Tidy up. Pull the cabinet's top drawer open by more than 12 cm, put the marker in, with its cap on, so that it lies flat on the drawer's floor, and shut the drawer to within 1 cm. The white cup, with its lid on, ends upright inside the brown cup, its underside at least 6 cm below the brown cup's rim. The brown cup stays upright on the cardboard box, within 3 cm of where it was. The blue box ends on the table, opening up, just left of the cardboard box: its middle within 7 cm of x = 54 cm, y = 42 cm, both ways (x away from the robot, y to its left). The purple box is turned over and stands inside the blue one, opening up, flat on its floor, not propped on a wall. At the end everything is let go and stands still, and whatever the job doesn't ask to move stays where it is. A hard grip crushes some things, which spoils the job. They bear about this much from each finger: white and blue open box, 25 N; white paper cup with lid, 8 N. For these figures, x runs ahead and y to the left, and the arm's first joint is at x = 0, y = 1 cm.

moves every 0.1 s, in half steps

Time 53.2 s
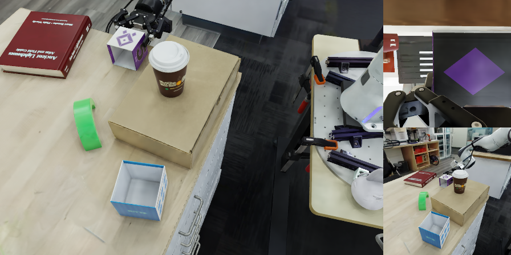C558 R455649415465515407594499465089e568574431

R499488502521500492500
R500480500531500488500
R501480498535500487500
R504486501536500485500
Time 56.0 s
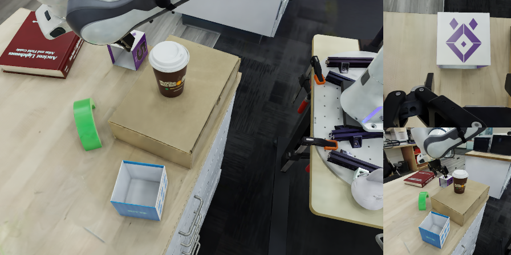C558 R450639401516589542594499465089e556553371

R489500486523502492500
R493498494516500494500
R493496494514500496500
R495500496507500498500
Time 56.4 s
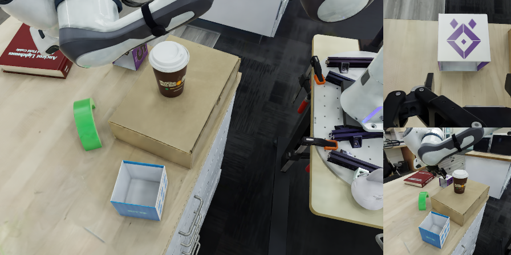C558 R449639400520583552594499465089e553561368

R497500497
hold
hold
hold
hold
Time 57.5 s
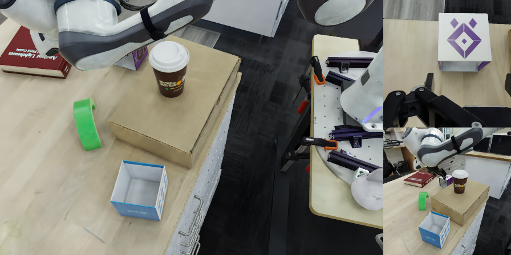C558 R449641401521583552594499465089e553562368

R506532523
R506522516
R507516512
R508524517499498502500
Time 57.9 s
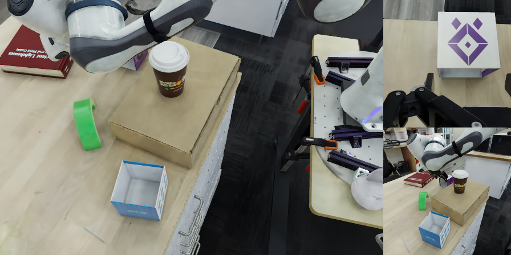C558 R450646404521583552594499465089e553561369

R505516512
R506508508
R505508506
R504514509
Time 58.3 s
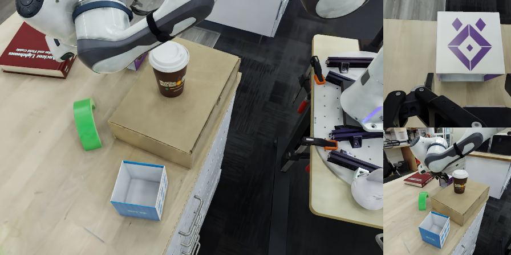C558 R451649406519583552594499466089e553560369

R503514511
R502508507
R501506504
R501506504
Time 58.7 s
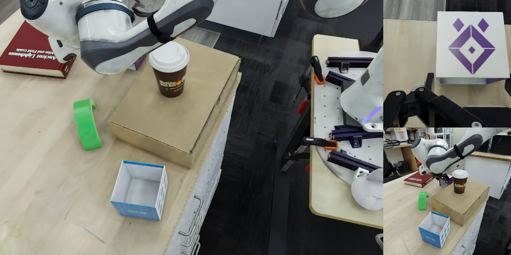C558 R452651407519583552594499466089e553560370

R503506505502500501482
R501504504502500501482
R501502502502500501485
R500500500500500500490
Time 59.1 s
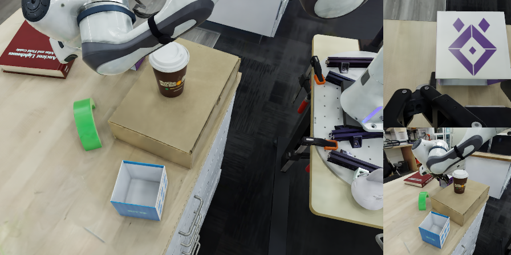C558 R452652408519583552594500465080e553559370

R500500500500500500490
R500500500500500500490
R498470493499502504490
R494438486496504507490
R487412467489512516490
R485414452485518523490
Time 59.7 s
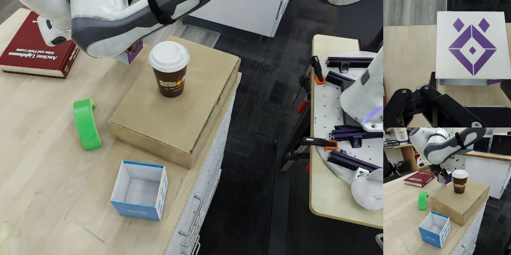C558 R449638403515587547591507459080e556554370

R478430446484518525490
R480438446484518525490
R483444445484520527490
R485446444484520527490
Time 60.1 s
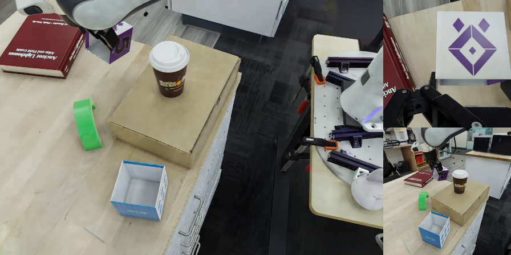C558 R444625392503594535581518445080e561545370

R491452437484518527490
R494458436484518527490
R501468432484518527490
R506472431484518527490
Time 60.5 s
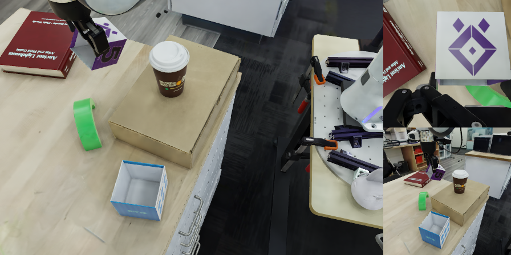C558 R442616378488596524568526432080e569536368

R509480426484518527490
R512484424484520527490
R517490422484520527490
R519494420484518527490
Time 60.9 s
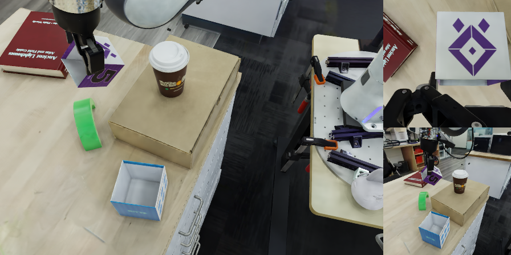C558 R444612361472595515552528419080e579527366

R526498420484518527490
R525500422486520527490
R526502420486520527490
R526502420486518527490
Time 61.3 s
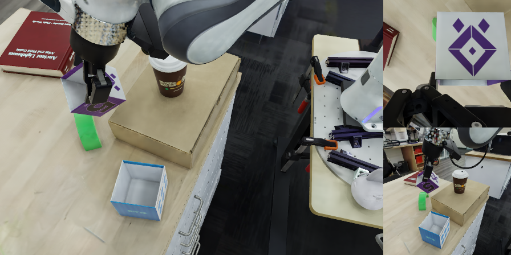C558 R449612343456589509534526410080e588522364

R529500423486518527490
R532500426486520527490
R535502431486518527490
R535502437486518525490
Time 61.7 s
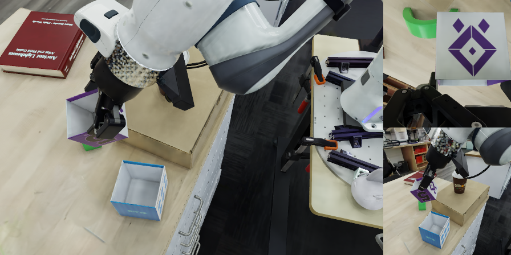C558 R455612327440580507516520403080e594519361

R537502446487516523490
R538500449489516524490
R541504454489516522490
R544504457487516521490
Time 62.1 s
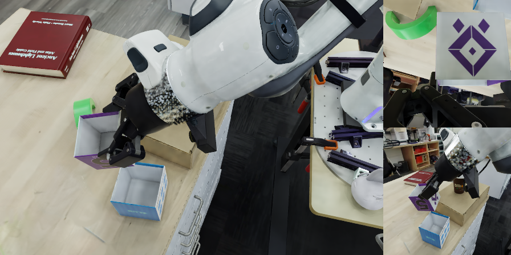C558 R463613316429570508501513401080e598518359

R548504456487516521490
R551504461489514524490
R552510465489514522490
R548514470491512518490
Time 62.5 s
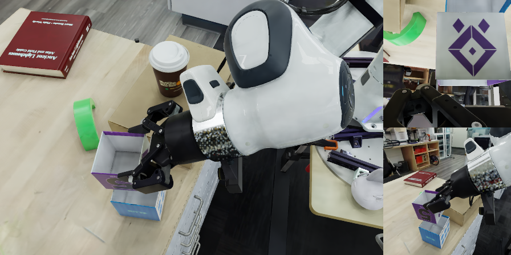C558 R473615307420560510489503401080e603517357

R533520480494508513490
R520526487495506509490
R507518496
R503506497
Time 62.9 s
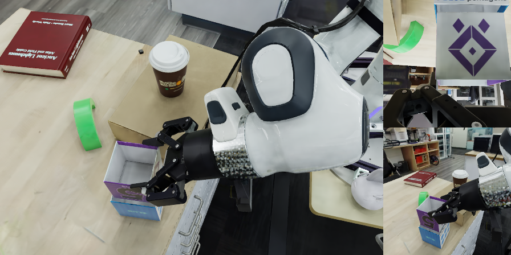C558 R476619305418556512486500401080e603517355

R500494500
hold
hold
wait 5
R500504500493498508490
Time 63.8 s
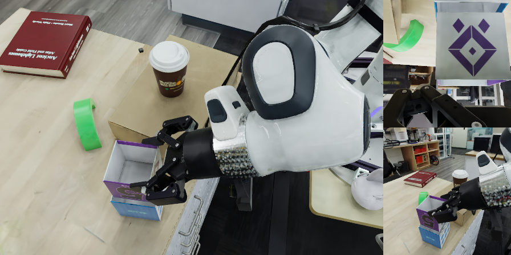C558 R476619305417555511486499401080e604517356

R500506500487498517490
R503510503487498517490
R503508505490500514490
R507506504496500507490
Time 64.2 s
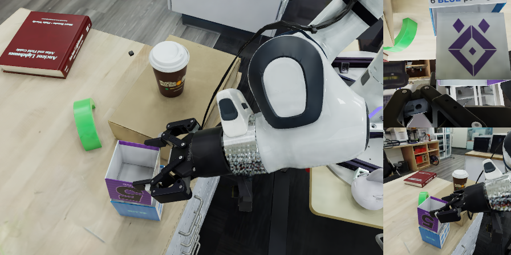C558 R477620306412548507487490401080e604517355

R508508507
R505510504
R502512501501500498490
R495522494507500492490
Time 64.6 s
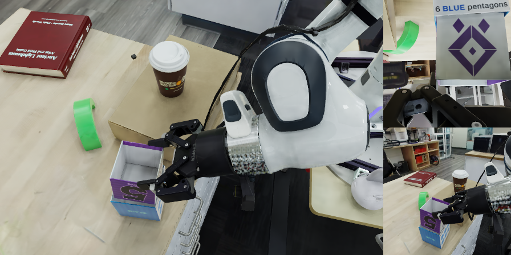C558 R478623307413548507488491401080e603517355

R488530490510502486490
R483536489511502484490
R486542490510500486490
R491526495505500491490
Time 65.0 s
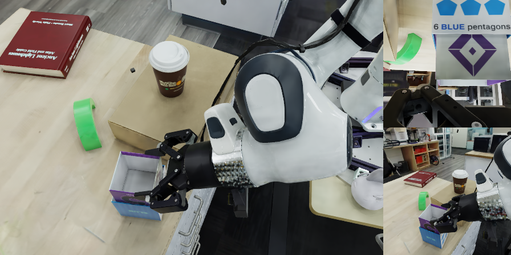C558 R476629305417555511487499401080e600520350

R495520496
R498520499
R500528500
R497522497
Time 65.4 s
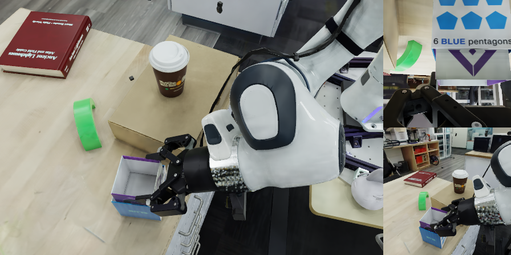C558 R476634305418556511486500401080e598522347

R497510497
R496510499
R498512499
R498518499
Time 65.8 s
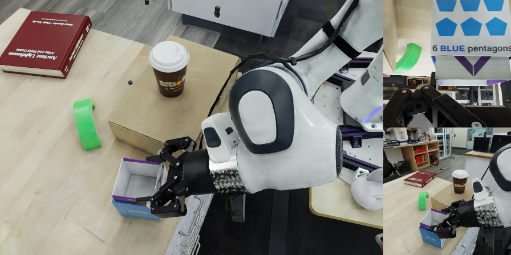C558 R476636305418556511486500401080e598523346

R496516499
R496510499
R497506497
R499504498
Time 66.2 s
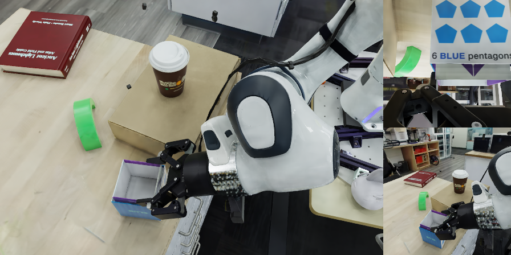C558 R476638305418556511487500401080e597524345

hold
hold
hold
hold
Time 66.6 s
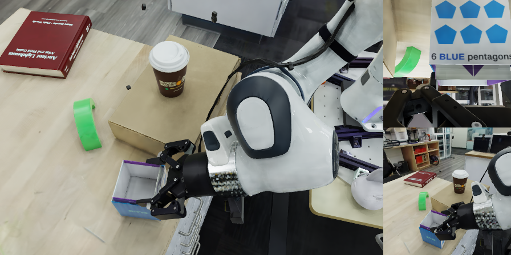C558 R476638305418556511486500401080e597524345

hold
hold
hold
R500498500500500500514
R500498500500500500508
